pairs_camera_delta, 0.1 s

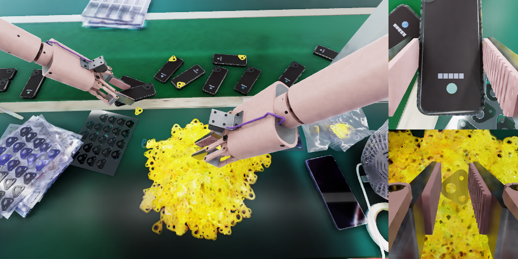R 14 39 385, -51 32 80, 23 -84 49, 20. L -182 -97 529, 54 23 81, 36 81 -47, 46. Camera 497, -1 -44 -90

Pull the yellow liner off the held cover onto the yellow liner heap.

R: position x=+0 y=+0 z=+0 grip=-4 | L: position x=-82 y=-43 z=+39 rotation rx=+0.5 ry=-5.0 rz=-10.9 grip=-12
